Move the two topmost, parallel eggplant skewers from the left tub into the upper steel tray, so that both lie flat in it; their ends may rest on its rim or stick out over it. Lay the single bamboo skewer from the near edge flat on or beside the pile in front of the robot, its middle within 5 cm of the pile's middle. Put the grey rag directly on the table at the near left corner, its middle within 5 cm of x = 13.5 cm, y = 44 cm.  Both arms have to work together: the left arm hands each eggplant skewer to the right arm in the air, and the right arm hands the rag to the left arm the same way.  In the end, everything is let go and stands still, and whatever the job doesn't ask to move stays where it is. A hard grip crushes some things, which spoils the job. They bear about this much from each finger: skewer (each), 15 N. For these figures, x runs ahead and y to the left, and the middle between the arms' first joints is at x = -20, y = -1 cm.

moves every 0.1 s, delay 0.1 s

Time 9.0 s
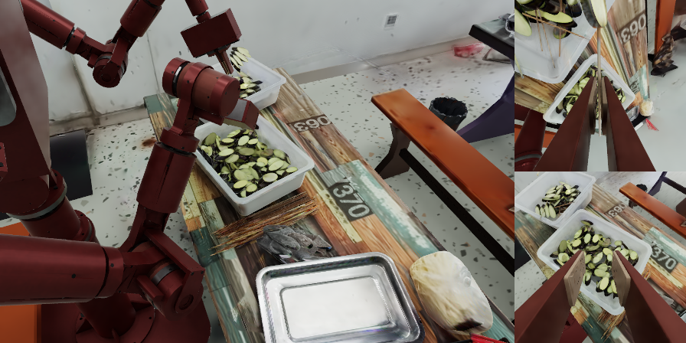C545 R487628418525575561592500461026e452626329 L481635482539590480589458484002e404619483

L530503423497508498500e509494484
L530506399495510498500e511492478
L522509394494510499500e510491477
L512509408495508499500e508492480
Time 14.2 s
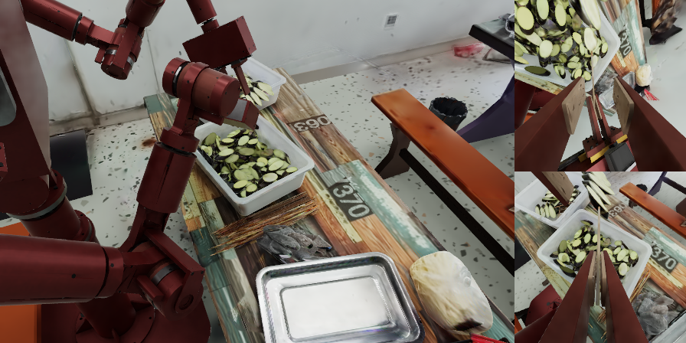C545 R487628418525575561592500461003e452627329 L490618430538587469585454474026e419604479

hold
R506505493500504501500e498503495
R523518472502514504500e491512479
R541534441503527507500e481522458
R552548409502537507500e471526440
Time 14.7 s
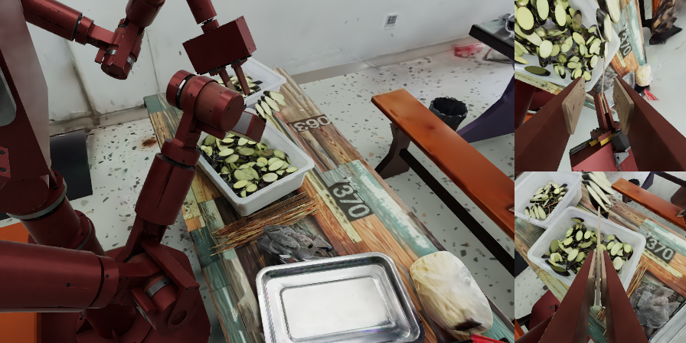C545 R494633410531575558585505448003e449630322 L490618430538587469585454474026e419604479

R552552383501541504500e462524428
R544547366498542500500e456517421
R532536361496539496500e456507422
R520520373495531493500e459498429
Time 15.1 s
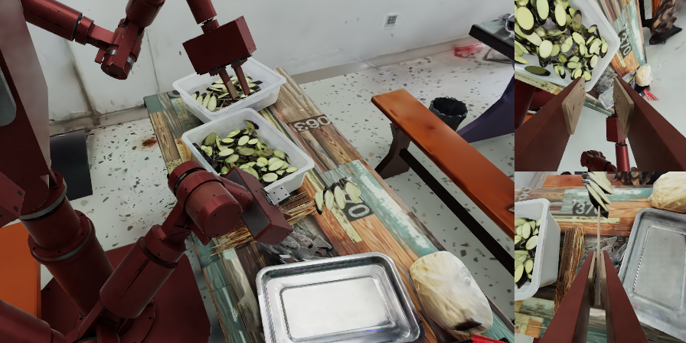C545 R514653360556576532540508409003e434638295 L490618430538587469585454474026e419604479

R510507400494522493500e469493444
R504500440496512495500e482493467
R501499477498504498500e493497487
R500500495
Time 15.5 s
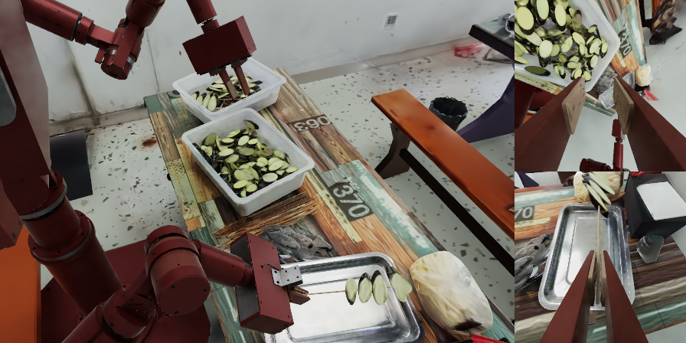C545 R517656325568573509514500401003e422636274 L490618430538587469585454474026e419604479

hold
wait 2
R503505501e500500500
R508519503e498500499
R512535504e496500498
